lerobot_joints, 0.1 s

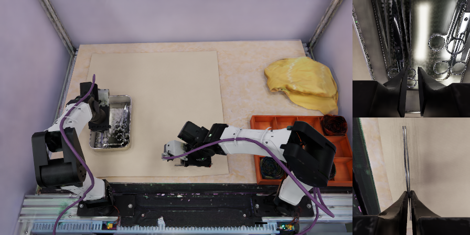R joints 62 96 58 -35 -8 -28, 144 -20 41, -1 33 -94, 100 1 0, 3. L joints 7 87 51 -35 2 5, 286 343 44, 31 1 -95, 3 -100 0, 13. Camera -162 27 960, 48 3 -88, 1 -100 -3
{"right_j1.pos": 61.8, "right_j2.pos": 95.8, "right_j3.pos": 58.1, "right_j4.pos": -35.0, "right_j5.pos": -7.9, "right_j6.pos": -28.2, "right_grip.pos": 4, "left_j1.pos": 6.8, "left_j2.pos": 87.0, "left_j3.pos": 51.0, "left_j4.pos": -34.8, "left_j5.pos": 2.0, "left_j6.pos": 5.0, "left_grip.pos": 15}

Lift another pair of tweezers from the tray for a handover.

{"right_j1.pos": 61.9, "right_j2.pos": 95.6, "right_j3.pos": 58.3, "right_j4.pos": -35.4, "right_j5.pos": -7.9, "right_j6.pos": -27.9, "right_grip.pos": 0, "left_j1.pos": 6.5, "left_j2.pos": 87.3, "left_j3.pos": 51.7, "left_j4.pos": -34.5, "left_j5.pos": 1.7, "left_j6.pos": 4.1, "left_grip.pos": 13}
